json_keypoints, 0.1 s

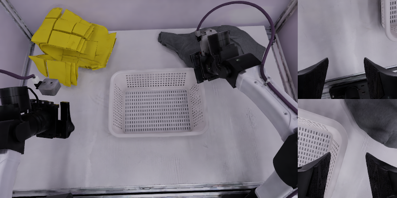R 442 -175 151, 58 11 -80, 29 -96 7, 63. L 245 303 199, 50 -17 -85, -17 -98 10, 63. Camera 35 32 856, 40 0 -92, -3 -100 -1
{"right": {"points": [372.1, -188.6, 247.7, 430.3, -135.3, 148.2, 454.1, -214.7, 154.3]}, "left": {"points": [185.4, 323.5, 300.6, 238.2, 262.2, 202.7, 252.1, 343.8, 194.4]}}

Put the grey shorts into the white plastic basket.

{"right": {"points": [400.1, -179.1, 239.3, 453.1, -140.6, 130.2, 485.2, -215.6, 152.0]}, "left": {"points": [155.6, 352.9, 300.2, 209.9, 294.7, 201.1, 230.5, 375.8, 200.0]}}
